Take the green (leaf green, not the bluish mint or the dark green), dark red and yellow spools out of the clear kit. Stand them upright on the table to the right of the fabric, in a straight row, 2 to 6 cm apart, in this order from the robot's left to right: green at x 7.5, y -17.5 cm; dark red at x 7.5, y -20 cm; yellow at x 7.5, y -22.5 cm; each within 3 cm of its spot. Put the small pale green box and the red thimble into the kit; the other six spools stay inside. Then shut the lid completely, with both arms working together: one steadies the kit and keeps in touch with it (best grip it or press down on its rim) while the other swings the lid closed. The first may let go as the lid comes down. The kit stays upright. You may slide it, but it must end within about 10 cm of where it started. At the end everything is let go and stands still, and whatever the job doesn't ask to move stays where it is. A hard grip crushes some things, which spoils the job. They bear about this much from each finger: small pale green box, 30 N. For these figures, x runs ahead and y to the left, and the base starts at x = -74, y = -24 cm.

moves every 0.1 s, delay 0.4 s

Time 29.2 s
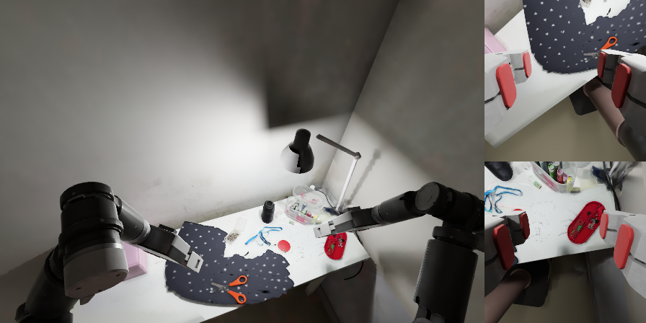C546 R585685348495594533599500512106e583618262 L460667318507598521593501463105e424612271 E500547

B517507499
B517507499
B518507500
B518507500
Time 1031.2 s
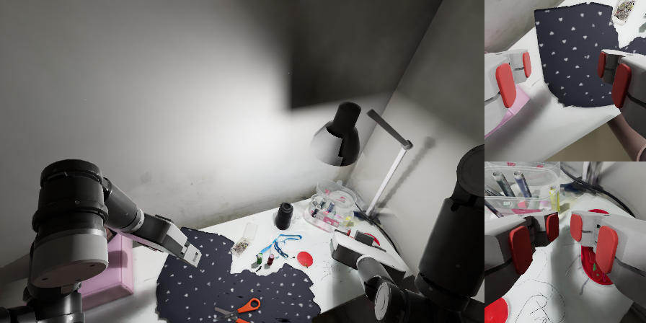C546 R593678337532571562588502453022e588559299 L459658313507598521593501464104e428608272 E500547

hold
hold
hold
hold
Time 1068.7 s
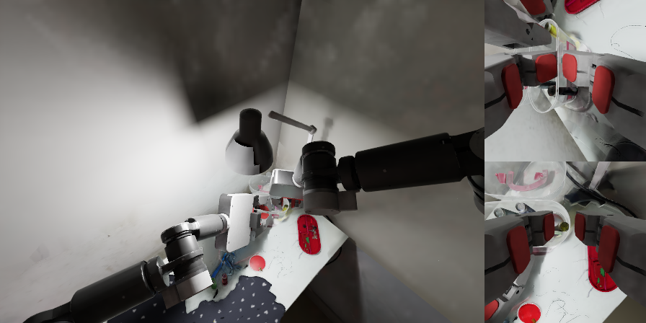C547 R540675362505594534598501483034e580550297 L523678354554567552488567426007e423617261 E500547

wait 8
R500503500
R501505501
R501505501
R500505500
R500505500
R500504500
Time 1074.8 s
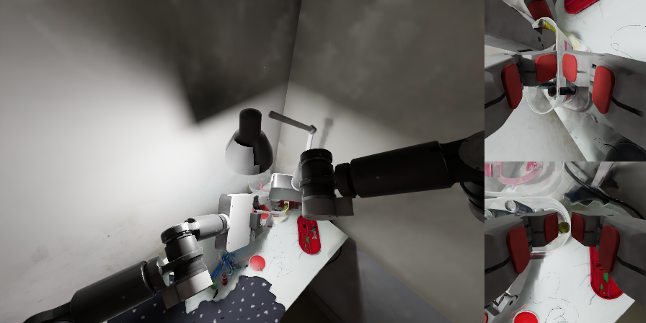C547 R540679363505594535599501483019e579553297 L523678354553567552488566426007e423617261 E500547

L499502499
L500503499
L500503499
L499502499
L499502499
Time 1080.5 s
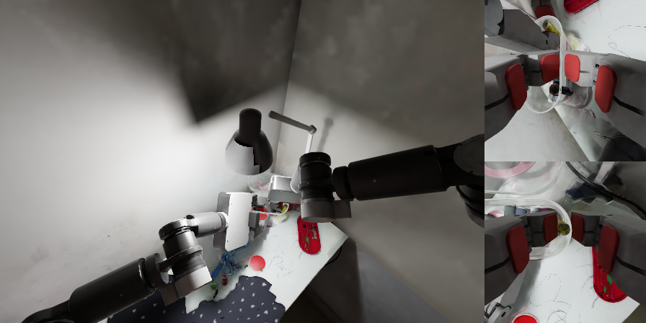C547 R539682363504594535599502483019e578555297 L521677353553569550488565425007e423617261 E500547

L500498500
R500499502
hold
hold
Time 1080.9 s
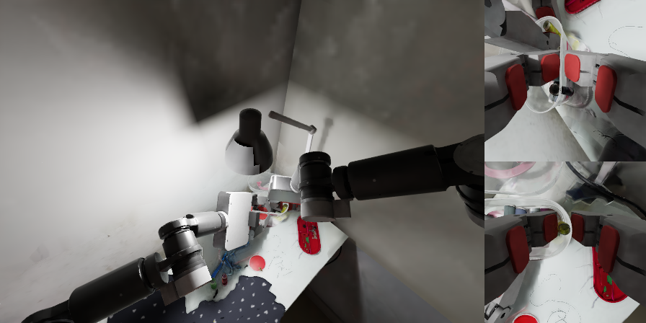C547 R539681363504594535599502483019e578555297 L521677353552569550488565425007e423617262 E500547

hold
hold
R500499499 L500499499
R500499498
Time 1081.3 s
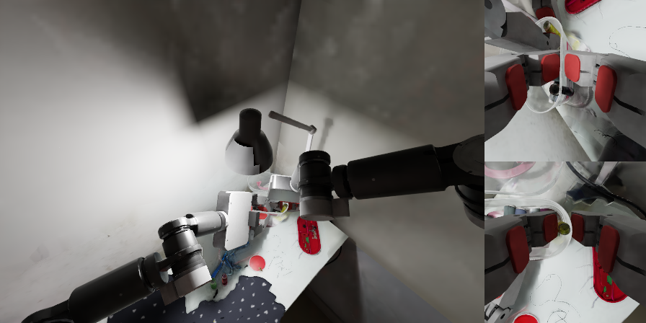C547 R539681363504594534599502484019e578555297 L521676353552569550488565425007e423617262 E500547

R500499497 L500500497
R499499496 L499500496
R499499496 L499499496
R499499495 L498500496
R500500497 L499500497
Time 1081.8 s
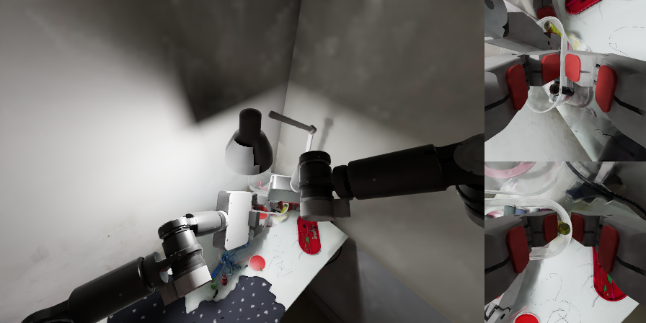C547 R539681363504594534598502482019e578555297 L521676353552569551488565425007e423617261 E500547

R500500497 L499500497
R499500496 L499500497
R499500497 L499500497e504502493
R500500497 L499499497e504502493
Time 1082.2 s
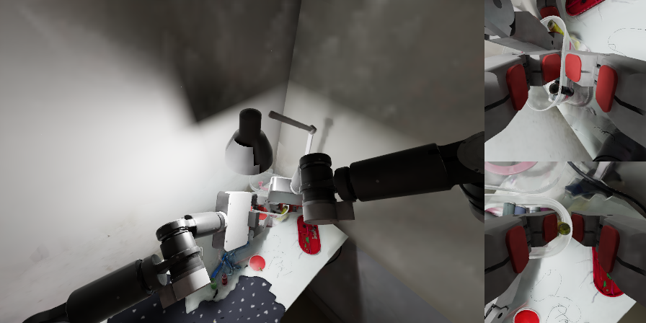C547 R539681361504594534598502482019e579554297 L521675352552568551488565425007e423617261 E500547

R500500497 L500500497
R499499498 L500500498
R499500499 L499501499
R500501499 L499502499
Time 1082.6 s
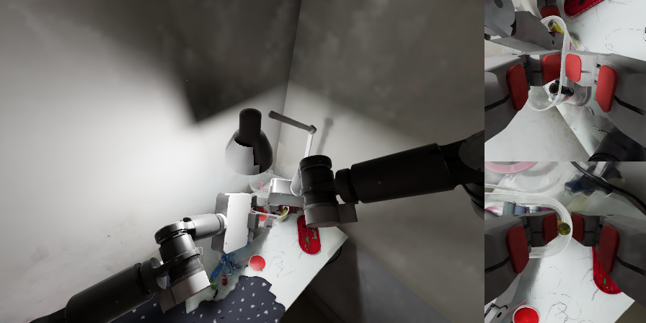C547 R539681359504594534598502483019e579553297 L521675351553568551487566426007e423618259 E500547

R500502500 L500502499
L500502500
L500502500
L500502500
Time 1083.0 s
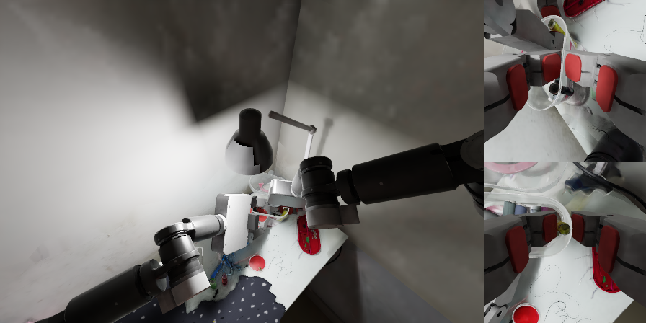C547 R538681359504594534598502483019e579553297 L521675350553568551488565425007e423618258 E500547

L500502500
R500500500 L500502499
L499502499
L499502500
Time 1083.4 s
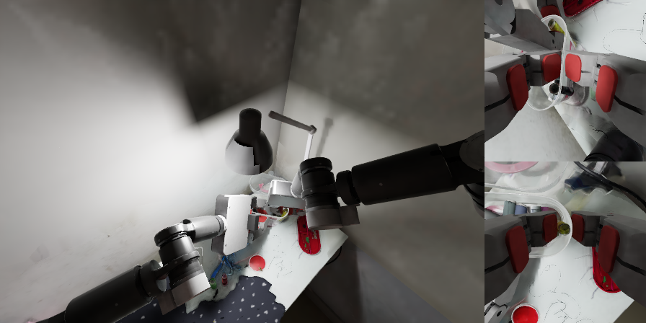C547 R539681359504594534598502483019e579553297 L521676350553568551488566425007e423619258 E500547

L500503500
hold
hold
hold
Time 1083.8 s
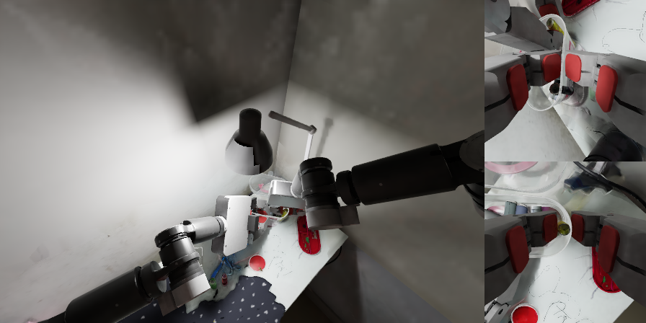C547 R539681358504594534598502483019e579553297 L521676350553568551488566426007e423619258 E500547

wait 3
L500501500
L500502500
L500502500
L500502501
R500501501 L500501501
R500501502 L500500502
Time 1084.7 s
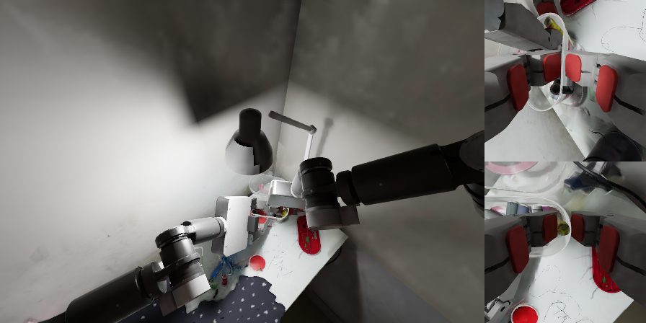C547 R539681358504594534598502483019e579553297 L521677350553568551488566426007e423619258 E500547

L500500503
R500501502 L500500503
L500500502
R501501501 L500500502
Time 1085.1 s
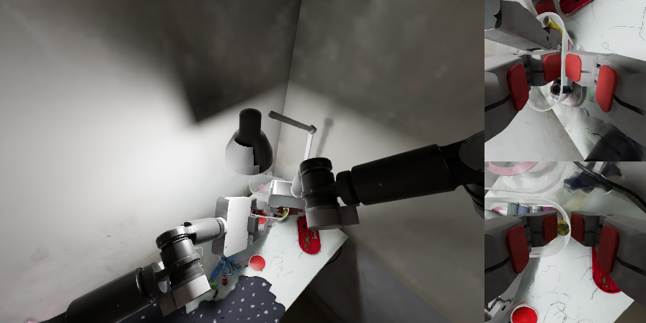C547 R539682359505594534598502483019e579553297 L521678350553568551488566425007e423619258 E500547

R501501502 L500499502
L500499502
R500501501 L500500502
L500500503
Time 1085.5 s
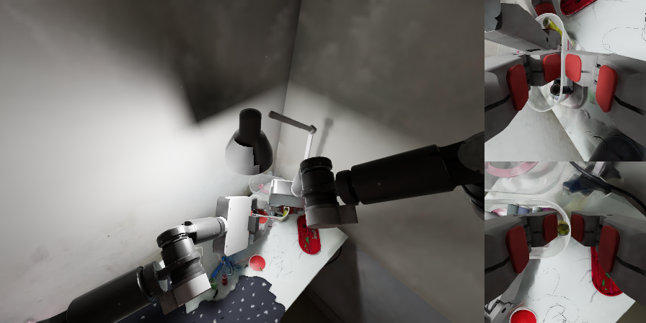C547 R539682360505594534598501483019e579554297 L521678351553568551488565425007e423618258 E500547

R500501501 L500500503
R500501502 L500499502
R500501502 L500499502
L499500502
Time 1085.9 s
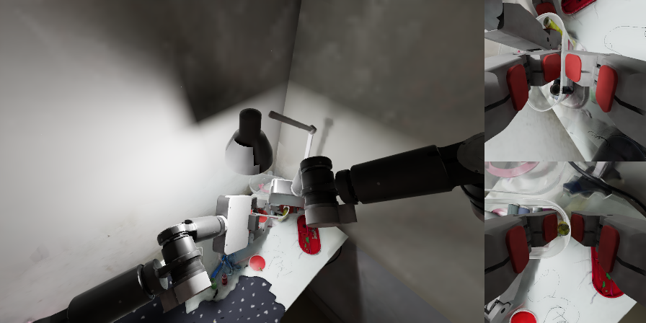C547 R539682360505594534598502483019e579554297 L521678352553568551488565425007e423618259 E500547

R500500501 L500500502
R500501502 L500500503
L500500502
L500500501
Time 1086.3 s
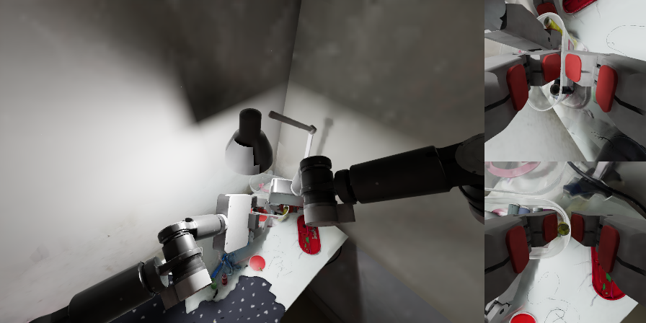C547 R540682361505594535598502483019e579555297 L521678352553568551488565425007e423618259 E500547

R500500501 L500500501
hold
hold
hold
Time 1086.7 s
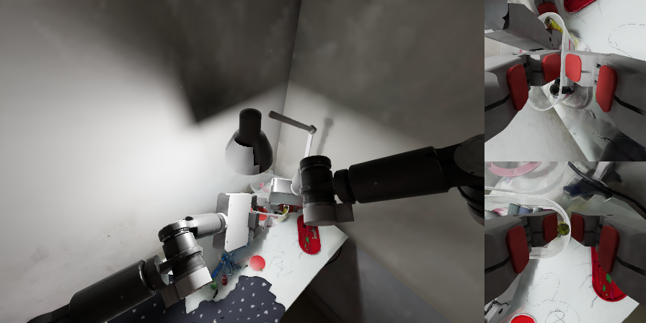C547 R540683362505594535598501483019e579555297 L521678353553568551488565425007e424617260 E500547

hold
L500500501500499500521
L500500501500499500521
hold
hold
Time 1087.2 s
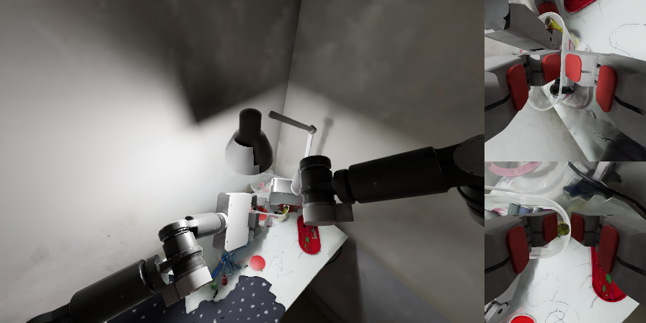C547 R540683362505594535599501483019e579555297 L521678353553568551488565425007e424617260 E500547

hold
hold
hold
L500499500
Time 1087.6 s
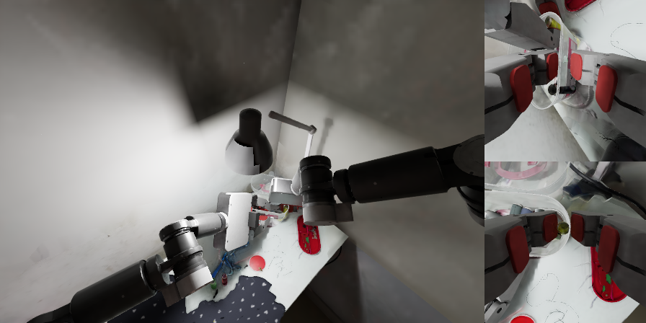C547 R540683362505594535598501483019e579555297 L521678354553568551488566425024e424617260 E500547

hold
hold
hold
hold
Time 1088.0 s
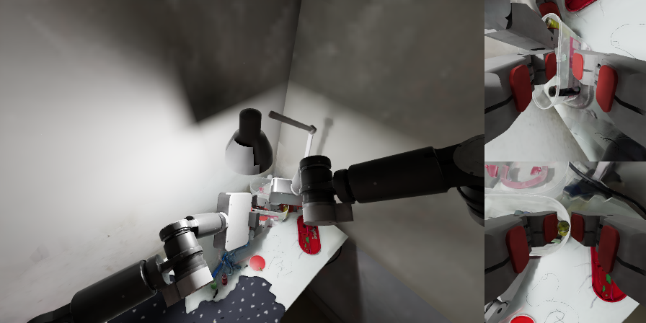C547 R540683362505594535599501483019e579555297 L521678354553568551488565425029e424617260 E500547

hold
hold
hold
hold
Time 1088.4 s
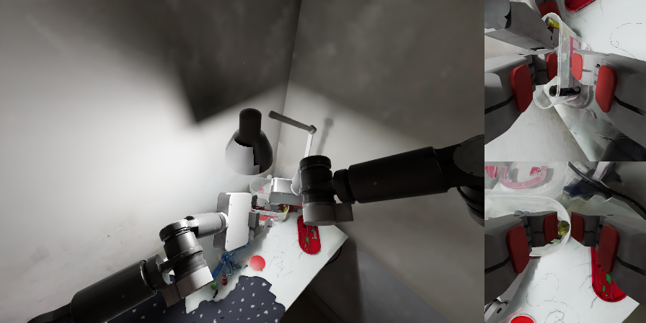C547 R540683362505594535599501483019e579555297 L521678354552568551488565425026e424617260 E500547

hold
L500499500500500500505
L499496499501500500505
L499493498
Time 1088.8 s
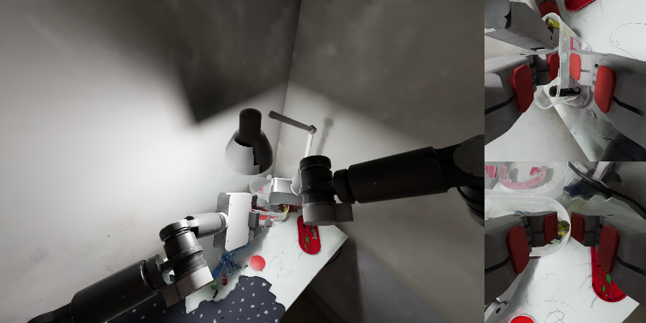C547 R540683362505594535599501483019e579555297 L521678354552568551488565425022e424617260 E500547

L500491497
L500492495
L500496495
L499499495
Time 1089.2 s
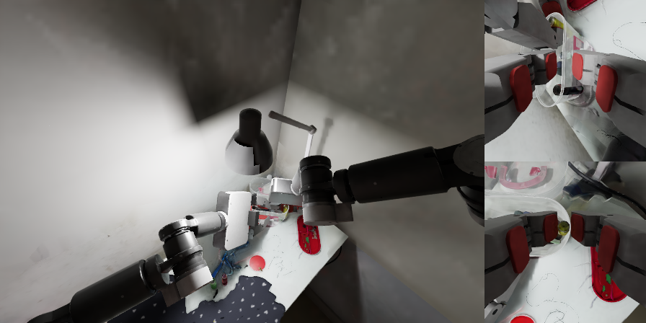C547 R540683362505594535599501483019e579555297 L521676354552568552488566426028e424617260 E500547

L499499495
L500498496
L500499498
L500501499501500500505
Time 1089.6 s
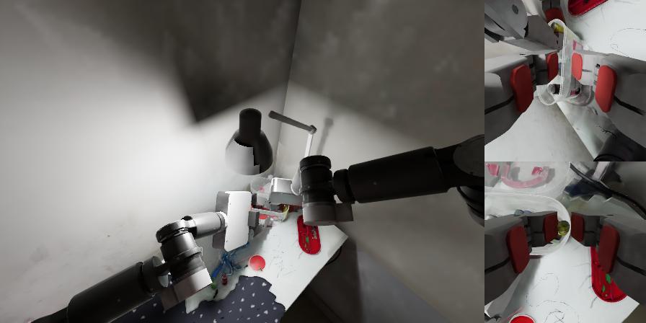C547 R540683362505594535598501483019e579555297 L521674352552567552489566426024e424618259 E500547

L500502499
L499503498
L500502499
L500502500
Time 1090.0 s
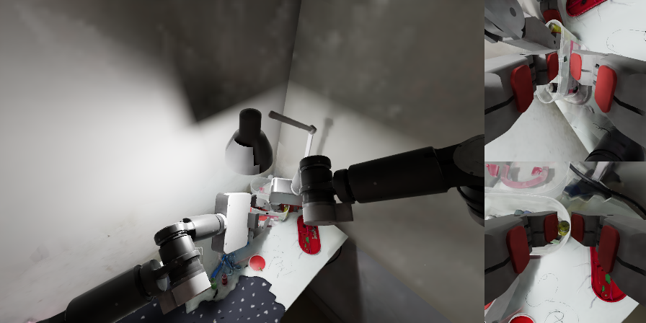C547 R540683362505594535598501483019e579555297 L520674351552568552489566426024e424618258 E500547

L500502500
L500502500
hold
L500501499
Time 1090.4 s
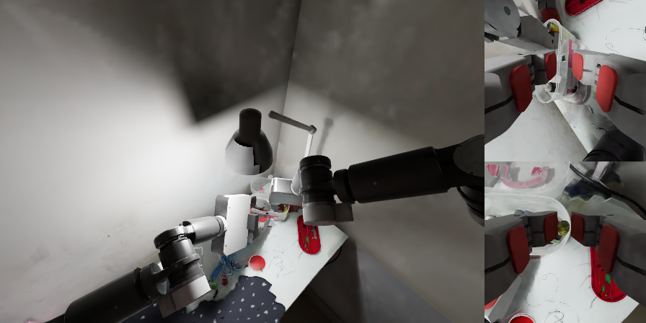C547 R540683362505594535598501483019e579555297 L520674351552567553489567426029e423619257 E500547

L500502499
L500502500
hold
L499502500
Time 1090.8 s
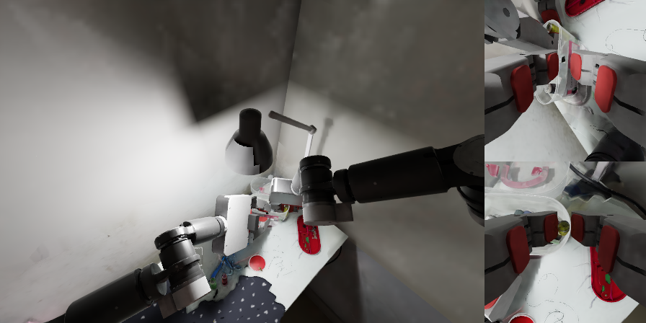C547 R540683362505594535598501483019e579555297 L521675351552567553489567427023e423619257 E500547

L499502500500500500505
L500502500499500500505
L500501500500500500505
hold
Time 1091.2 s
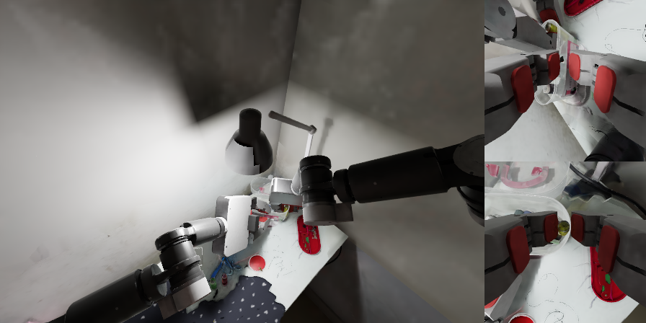C547 R540683362505594535598501483019e579555297 L521675350552567553488567427021e423619257 E500547

hold
hold
hold
hold
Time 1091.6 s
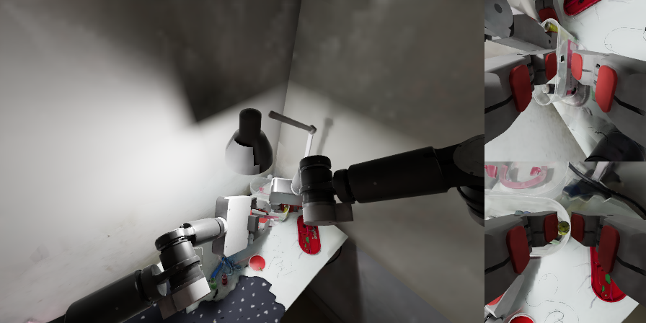C547 R540683362505594535598501483019e579555297 L521676351552567553489567427027e423619257 E500547

hold
hold
hold
hold
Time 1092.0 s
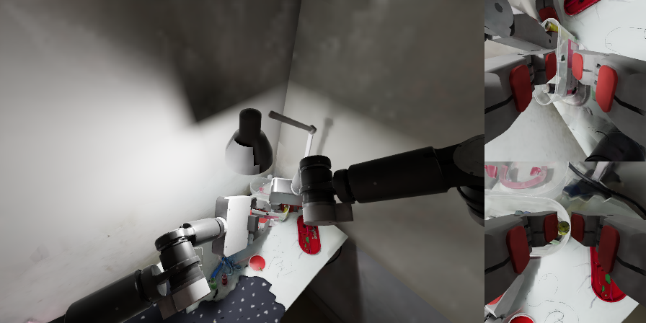C547 R540683362505594535598501483019e579555297 L521676351552567553489567427028e423619257 E500547

hold
hold
hold
L500500500499500500505
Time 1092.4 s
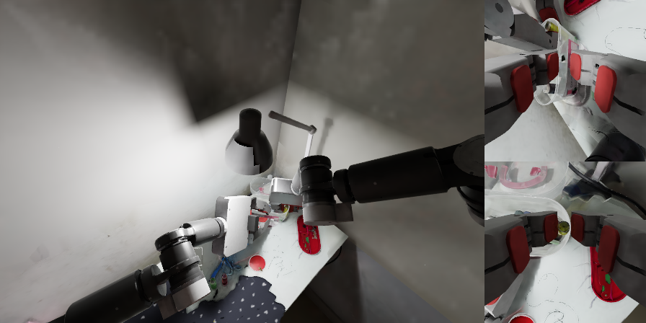C547 R540683362505594535598501483019e579555297 L521676351552567553489567427022e423619257 E500547

L500500500500500500505
hold
hold
hold
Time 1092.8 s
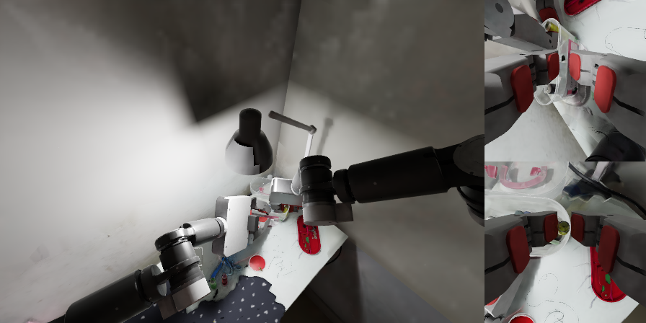C547 R540683362505594535598501483019e579555297 L521676350553567553489567426023e423619257 E500547

hold
hold
hold
hold
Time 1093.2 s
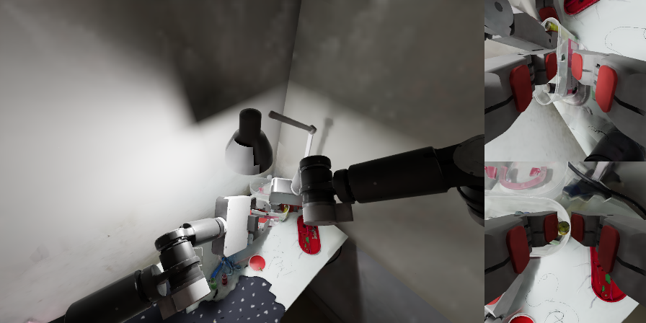C547 R540683362505594535598501483019e579555297 L520676351552567553489567427028e423619257 E500547

L500501500
L500502500
L500502499
L500502499
L500503500
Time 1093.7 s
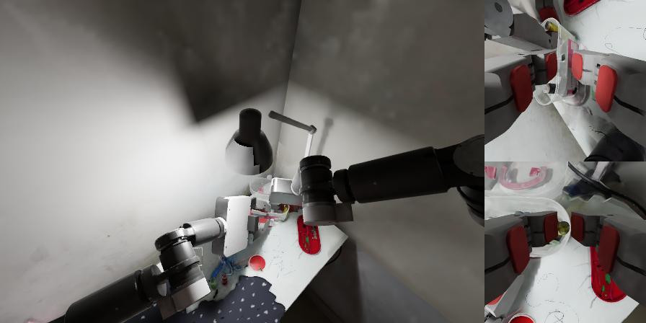C547 R540683362505594535598501483019e579555297 L520676351552567553489567427026e423619257 E500547

L500503500
L499502499
L500502499
L500502500
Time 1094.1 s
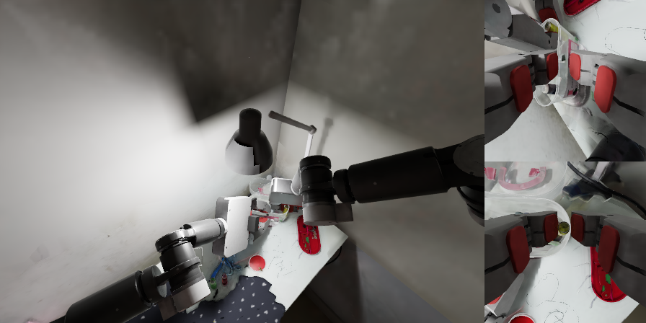C547 R540683362505594535598501483019e579555297 L521676351553566553489567427023e423619256 E500547

hold
hold
L500500500500500500505
L500500500500500500505
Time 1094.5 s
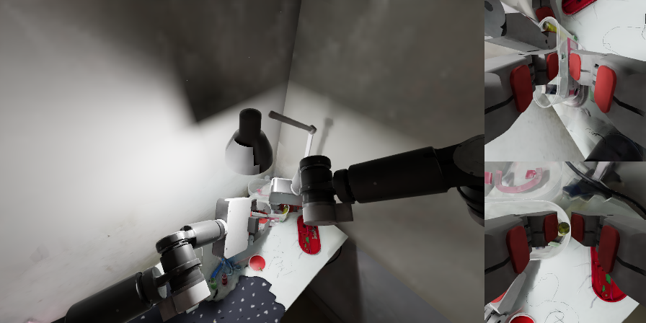C547 R540683362505594535599501483019e579555297 L521677350553567553489567427022e423620256 E500547

L500500500500500500505
hold
hold
hold
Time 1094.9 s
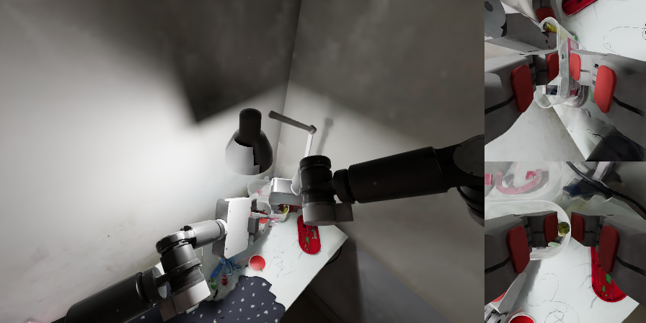C547 R540683362505594535599501483019e579555297 L521677350553566553489567427023e423620256 E500547

hold
hold
hold
hold
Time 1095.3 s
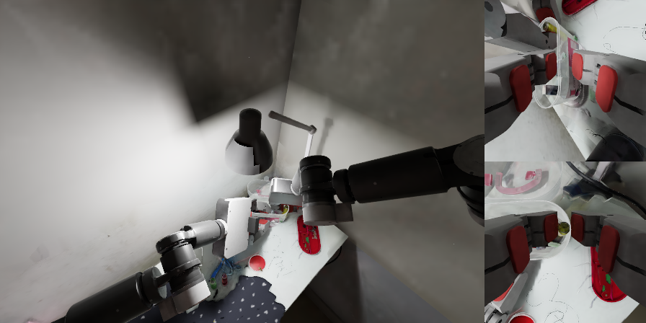C547 R540683362505594535599501483019e579555297 L521677350553566553489567427028e423620256 E500547

hold
hold
hold
hold
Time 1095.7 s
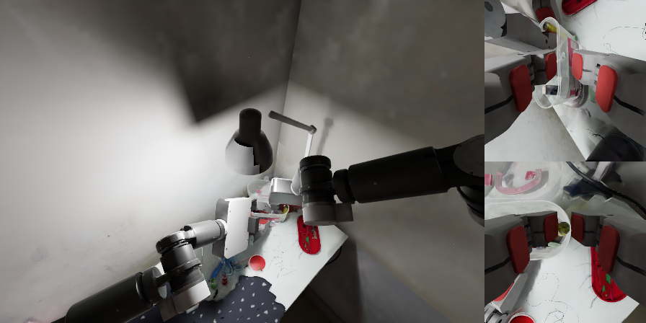C547 R540683362505594535599501483019e579555297 L521677350553566553489567427027e423620256 E500547

hold
hold
L500500500500500500505
L500500500499500500505
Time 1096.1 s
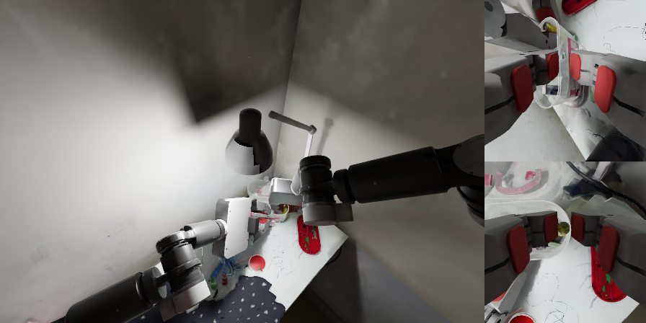C547 R540683362505594535599501483019e579555297 L521677350553566553489567427022e423620256 E500547

L500500500500500500505
hold
hold
hold
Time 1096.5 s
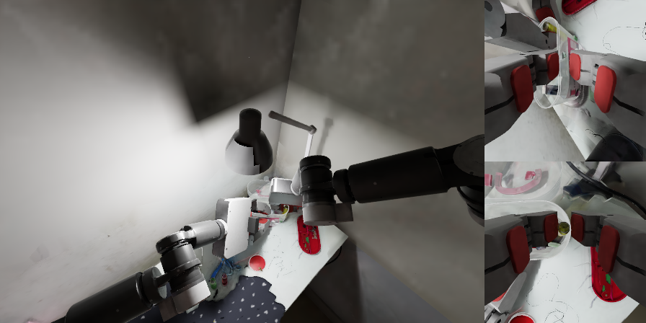C547 R540683362505594535599501483019e579555297 L521678350553567553489567426023e423620256 E500547

hold
hold
hold
L497497499
